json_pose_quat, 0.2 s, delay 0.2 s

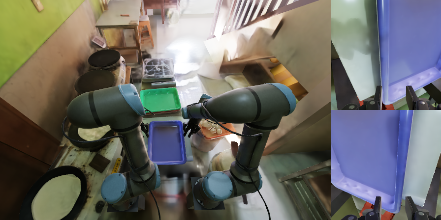R 367 -161 126, -48 40 -78, 1 -89 -45, 36. L 365 142 123, -47 -41 -79, 1 -89 45, 37. Camera -122 0 1053, 62 -1 -79, -2 -100 -1
{"right": {"position": [0.367, -0.161, 0.126], "rotation": [0.226, -0.943, -0.060, 0.238], "gripper": 0.036}, "left": {"position": [0.365, 0.142, 0.123], "rotation": [0.227, 0.944, -0.052, -0.234], "gripper": 0.037}}

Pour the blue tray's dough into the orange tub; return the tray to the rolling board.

{"right": {"position": [0.373, -0.161, 0.152], "rotation": [0.226, -0.943, -0.061, 0.236]}, "left": {"position": [0.371, 0.144, 0.149], "rotation": [0.226, 0.944, -0.052, -0.232], "gripper": 0.036}}
